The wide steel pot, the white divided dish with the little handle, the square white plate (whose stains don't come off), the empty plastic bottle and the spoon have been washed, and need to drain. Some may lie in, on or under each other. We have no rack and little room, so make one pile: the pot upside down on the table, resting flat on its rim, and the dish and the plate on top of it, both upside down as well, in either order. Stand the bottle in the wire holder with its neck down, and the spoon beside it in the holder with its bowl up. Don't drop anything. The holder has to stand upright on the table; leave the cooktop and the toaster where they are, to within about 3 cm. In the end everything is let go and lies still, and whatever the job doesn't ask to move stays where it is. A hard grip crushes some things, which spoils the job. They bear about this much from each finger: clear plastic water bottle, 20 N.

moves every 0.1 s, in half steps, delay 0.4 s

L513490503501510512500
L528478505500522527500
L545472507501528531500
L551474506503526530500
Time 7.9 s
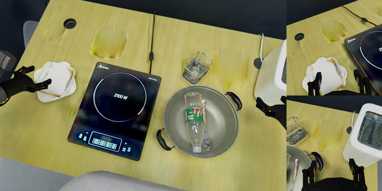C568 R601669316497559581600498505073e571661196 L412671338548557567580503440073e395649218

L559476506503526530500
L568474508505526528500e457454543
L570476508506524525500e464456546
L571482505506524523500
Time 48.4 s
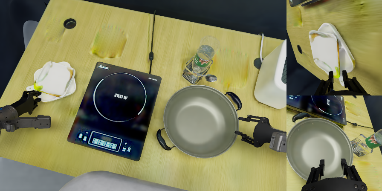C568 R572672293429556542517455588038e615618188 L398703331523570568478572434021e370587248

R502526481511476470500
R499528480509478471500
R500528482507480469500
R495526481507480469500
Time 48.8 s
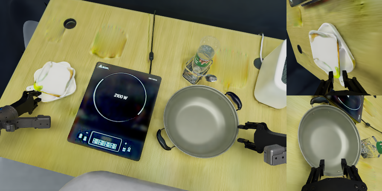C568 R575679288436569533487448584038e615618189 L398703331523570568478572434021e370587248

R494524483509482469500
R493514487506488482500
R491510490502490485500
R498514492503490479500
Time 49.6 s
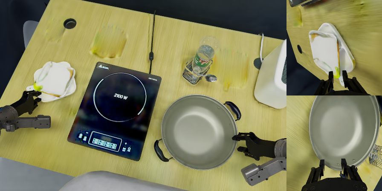C568 R576690282460587527450454573038e616616188 L398703331523570568478572434021e370587248

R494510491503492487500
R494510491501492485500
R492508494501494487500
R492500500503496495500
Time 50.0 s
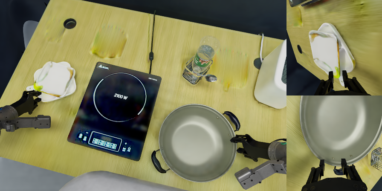C568 R576692281467590528443457570038e616616188 L398703331523570568478572434021e370587248

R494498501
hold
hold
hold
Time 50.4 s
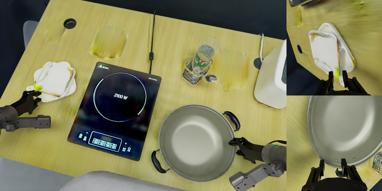C568 R575694280474593527436463567038e615616188 L398703331523570568478572434021e370587248

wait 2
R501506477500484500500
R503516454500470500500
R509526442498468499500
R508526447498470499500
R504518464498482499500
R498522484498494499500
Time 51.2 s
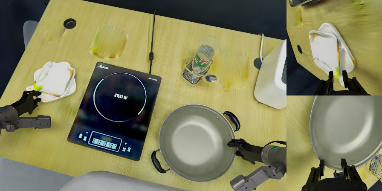C568 R574694278471592526431461561038e616614187 L398703331523570568478572434021e370587248

R495526495
R492524500499498502500
R494518501
R497514505
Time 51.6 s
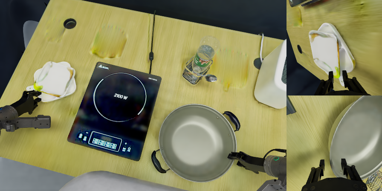C568 R575698269468593521421462548038e617609186 L398703331523570568478572434021e370587248

R497512503
R497512503
R496512501
R496514501
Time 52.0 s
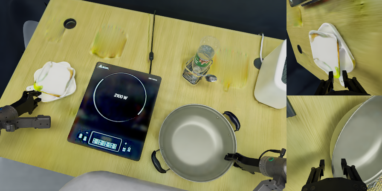C568 R574703269467593519421462547038e616614185 L398703331523570568478572434021e370587248

R498510500
hold
hold
hold
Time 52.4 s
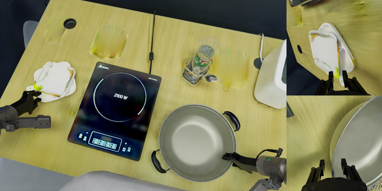C568 R573705270468593520421462547038e615617186 L398703331523570568478572434021e370587248

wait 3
R500502500500500500481
R498504500500500500481
R499504502500500500475
R499504502500500500485
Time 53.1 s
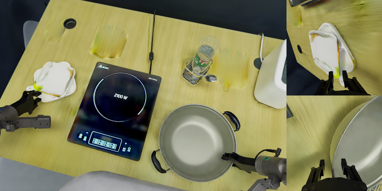C568 R573706270467593519421462548038e614618186 L398703331523570568478572434021e370587248

R500502500500500500487
R500502500500500500495
hold
hold
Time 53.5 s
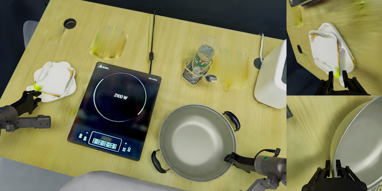C568 R573707270468593519421462548010e614619186 L398703331523570568478572434021e370587248

hold
hold
R500488498
R500476498
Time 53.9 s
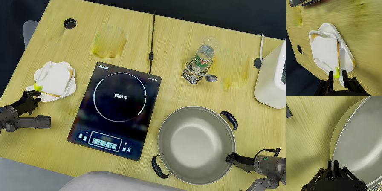C568 R573707270468593519420462547005e614619186 L398703331523570568478572434021e370587248

R499458502
R498448507
R499438504
R499430504
R499456504
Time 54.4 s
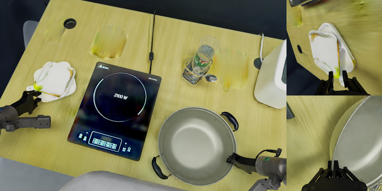C568 R573704269468593519421463548005e615616186 L398703331523570568478572434021e370587248

R499484502
R496496501
R495494505
R495494505
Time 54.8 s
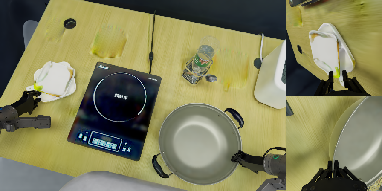C568 R573692270468593519420463548005e618606187 L398703331523570568478572434021e370587248

R495494505
R497494505
R499498502
R498498500
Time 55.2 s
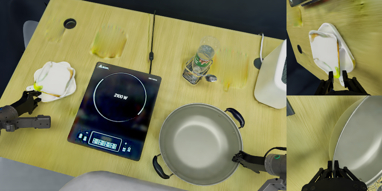C568 R573693269468593519420463548005e618604187 L398703331523570568478572434021e370587248

hold
hold
hold
hold
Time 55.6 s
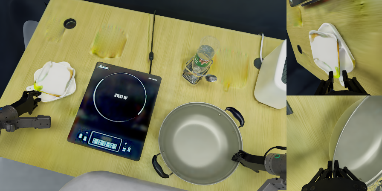C568 R573692270468593519421462548005e618605187 L398703331523570568478572434021e370587248

R477498497490508511496
R453496495482518521496
R447492501481522523496
R451492500481522523496
R452490499481520523496
R453488495479520522496
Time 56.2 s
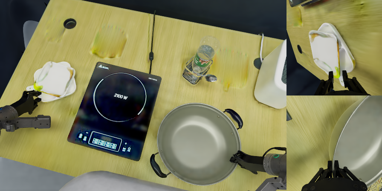C568 R569692269464592516425461553005e618607188 L398703331523570568478572434021e370587248

R455486494478522520496
R455484493478522520496
R459482492476520520496e503498512
R458482490476520520496e505492513
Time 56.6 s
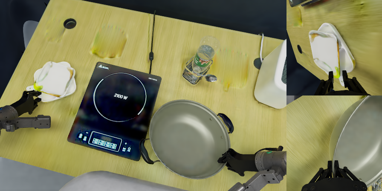C568 R559690268450586509442459571005e616615189 L398703331523570568478572434021e370587248

R467482492476520518496
R465480490476520518496
R467478490476520518496
R466476486476520518496e506484501
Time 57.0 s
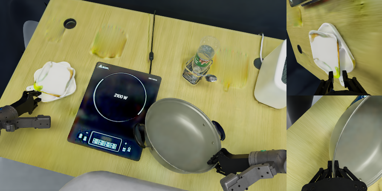C568 R549686266438578503461466585005e616617191 L398703331523570568478572434021e370587248

R467474483474520519496e509480502
R472474486473520517496
R472474488473520517496
R474474486473518517496
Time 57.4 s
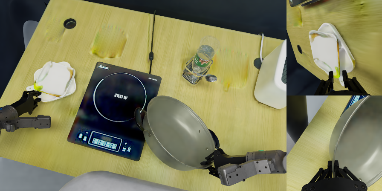C568 R542682264428569501480478596005e616617191 L398703331523570568478572434021e370587248

R478472487473518517496
R478470487473520517496
R481472488473520517496e507470496
R483472488473518517496
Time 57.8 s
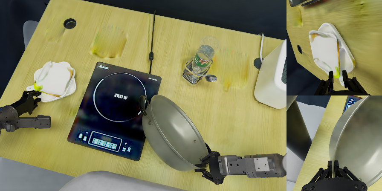C568 R536676262420559500498497600005e617614191 L398703331523570568478572434021e370587248

R485472487473518517496
R485470487474518519496
R489472490472518519496
R490472492472516519496
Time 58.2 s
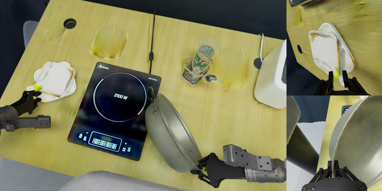C568 R531669261412547503514520597005e618609189 L398703331523570568478572434021e370587248

R493472496474518519496
R493470496474518519496
R497474497474516519496
R498474499474516521496
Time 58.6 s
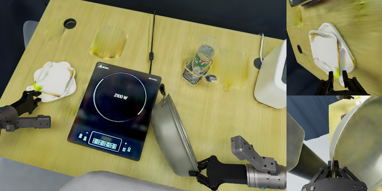C568 R529663260408537508523539589005e619603189 L398703331523570568478572434021e370587248

R500476502475518523496
R503476503477518522496
R506478507477518522496
R509480510477518524496
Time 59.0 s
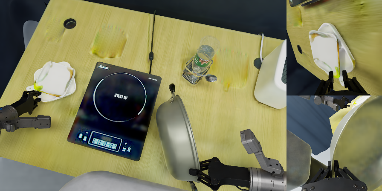C568 R529658261405526515528559576005e620596190 L398703331523570568478572434021e370587248

R511480512478518526496
R513482511478518526496
R515486513480518526496
R518488516482518527496
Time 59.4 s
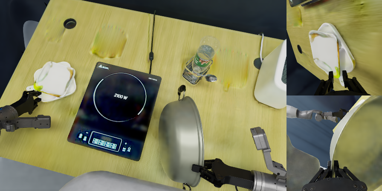C568 R530653264405515526528576559005e621592191 L398703331523570568478572434021e370587248

R519490520482518529496
R522492523483518531496
R525498527485520530496
R528500530485520532496
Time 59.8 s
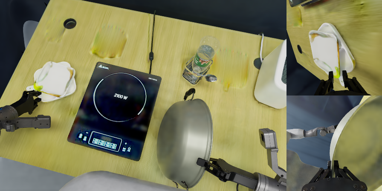C568 R534650268408502540519589540005e620593191 L398703331523570568478572434021e370587248

R528502530487518532496
R526504529492514527496
R520500524495512522496
R517498520498510517496
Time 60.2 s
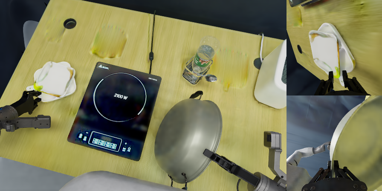C568 R539650274415491552507596527005e619600188 L398703331523570568478572434021e370587248

R514498515499506515496
R512496514499506513496
R509494510501506512496
R508496508500504510496e487524491
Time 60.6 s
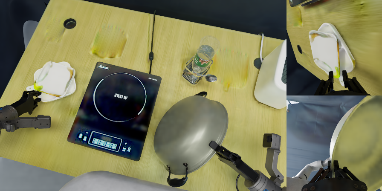C568 R543653279423482562493598520005e617609184 L398703331523570568478572434021e370587248

R508496508500504510496
R509496510500504508496
R508498508500504508496
R505494505501502506496
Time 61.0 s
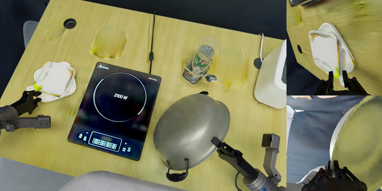C568 R545654282427478565487598518005e615614183 L398703331523570568478572434021e370587248

R500492500
R500492500
R500492500
R500490500
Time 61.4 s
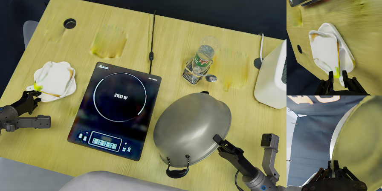C568 R547655284430477567483597517005e613617182 L398703331523570568478572434021e370587248

R500492498
R500496498
hold
hold
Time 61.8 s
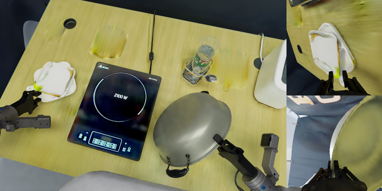C568 R547654284430476567483597517005e613618182 L398703331523570568478572434021e370587248

hold
hold
R504522509499502502496
R507542519495506505496
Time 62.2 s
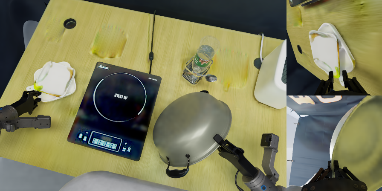C568 R547654283430475567482597517005e613618182 L398703331523570568478572434021e370587248

R506546517495506505496
R504540509
R517536492497500497514
R528536479496498493500
R537546466493496487500
R541556459490496484494
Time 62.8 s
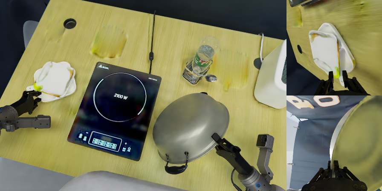C568 R548662286433475569480597516005e610624182 L398703331523570568478572434021e370587248

R541558457488498484495
R539562459488498486500e499492486
R536572460486498485500e492504483
R537576466485502487500
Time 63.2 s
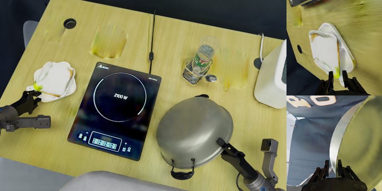C568 R554667282430479569484598515016e610624181 L398703331523570568478572434021e370587248

R533582465484502485500
R533586465484500483500
R529590466484500483500
R527590469484500483500
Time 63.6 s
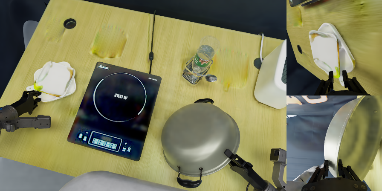C568 R561676275428486568491599510021e610622180 L398703331523570568478572434021e370587248

R524586473484500485504
R521576478484500485500
R515556484487500489500
R508542492489500490500e490510492
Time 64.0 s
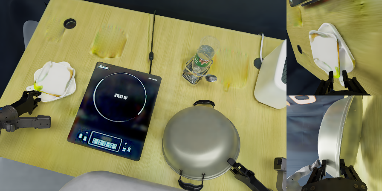C568 R567690268428498569499600502032e609624179 L398703331523570568478572434021e370587248

R506542492489500488500e491508490
R508536492489502490500
R504524493492502494500
R504520493490500492506
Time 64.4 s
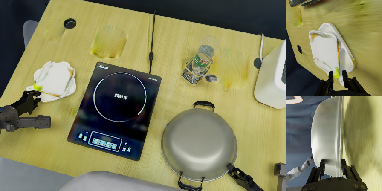C568 R570700266428508569506600495036e608627180 L398703331523570568478572434021e370587248

R504522493489500490506
R506520492489500490500
R504520491489500490500
R504516493492500492500
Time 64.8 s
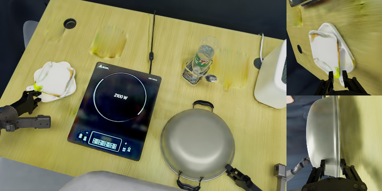C568 R570706265429517568512599489036e607627178 L398703331523570568478572434021e370587248

R506516490484500485500
R508520490478500477500
R503510489486498485500
R498506490495498495500
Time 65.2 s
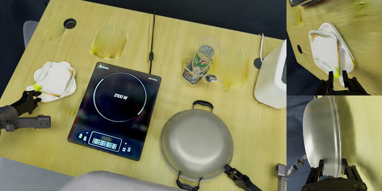C568 R571709265430524567517597484041e608624178 L398703331523570568478572434021e370587248

R501508494
R503506495
R503508495
R504508493
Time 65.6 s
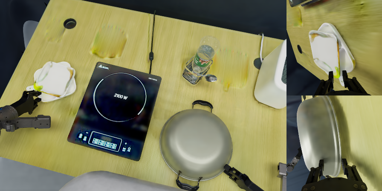C568 R572710264433536565527593475041e611618178 L398703331523570568478572434021e370587248

R502508493
R501504496
R501502498
hold
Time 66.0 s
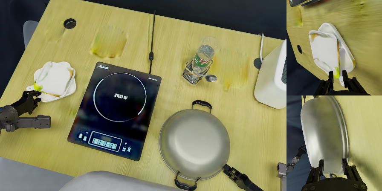C568 R572710264433537565527593475041e611618178 L398703331523570568478572434021e370587248

hold
hold
R512490489 L507514513
R525480477 L514528525504502499500
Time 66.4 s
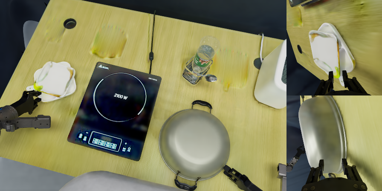C568 R572711263433538564528593474041e612617178 L398703331523570568478572434021e370587248

R526464473 L518532533
R520454474 L514530532
R513448478 L511522526
R508454482 L507516519
R504462483 L504512516
R499480488 L502506510
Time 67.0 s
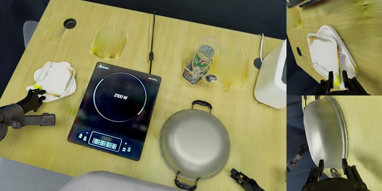C568 R577705260434537565528593475041e615609180 L400708336524569569478573435021e370593251

R497484488 L501500506
R500480492
R502480491
R500484492
